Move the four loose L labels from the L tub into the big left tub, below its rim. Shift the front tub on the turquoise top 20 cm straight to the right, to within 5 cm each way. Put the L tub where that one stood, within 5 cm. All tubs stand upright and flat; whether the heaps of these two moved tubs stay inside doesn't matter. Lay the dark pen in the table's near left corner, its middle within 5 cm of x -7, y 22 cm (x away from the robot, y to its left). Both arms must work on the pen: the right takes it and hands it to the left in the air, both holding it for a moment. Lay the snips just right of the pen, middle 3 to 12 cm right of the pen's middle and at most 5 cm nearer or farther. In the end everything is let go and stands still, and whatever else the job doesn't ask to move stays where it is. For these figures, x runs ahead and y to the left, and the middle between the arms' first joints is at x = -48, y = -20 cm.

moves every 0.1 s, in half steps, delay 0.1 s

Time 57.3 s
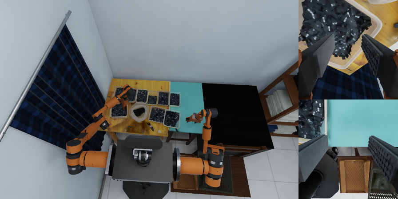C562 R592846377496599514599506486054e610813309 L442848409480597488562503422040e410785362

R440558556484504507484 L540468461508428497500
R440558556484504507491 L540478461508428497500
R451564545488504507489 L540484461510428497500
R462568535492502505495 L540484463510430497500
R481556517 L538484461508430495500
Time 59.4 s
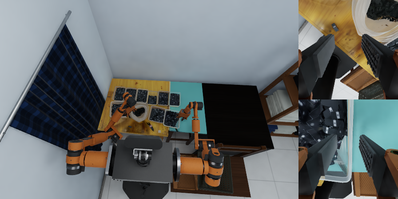C562 R577873390490600502598510482033e597813316 L465836386503600495578501563040e428802342

R498518498500500502467
R498504500500500502467
R500500500500500500478
hold
hold
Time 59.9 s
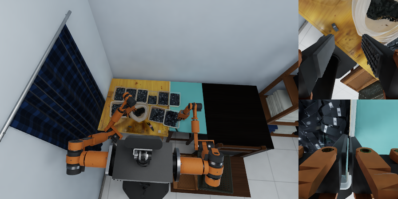C562 R576876390490599502598510483002e597814315 L465836386503600495578501563040e428802342

hold
R510484493
R521468489
R553474488
R582488493
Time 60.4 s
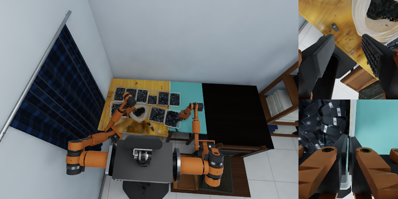C562 R579872388490599502598510483002e599813314 L465836386503600495578501563040e428802342

R596496494
R598500496
R600502495
R600500493
R600500495
